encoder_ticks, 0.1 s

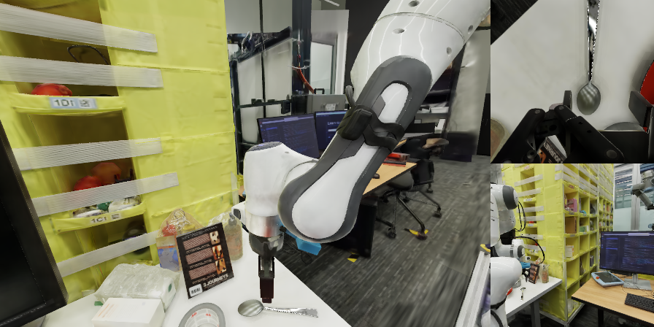R joints 43 12 -2 -138 4 152 -11, 376 334 88, 0 2 -100, -76 66 1, 69. Camera 112 555 490, 79 -55 -27, -58 -81 -6
2542,2189,2028,481,2091,3775,1927,69

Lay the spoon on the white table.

2544,2091,2021,466,2063,3683,1947,88
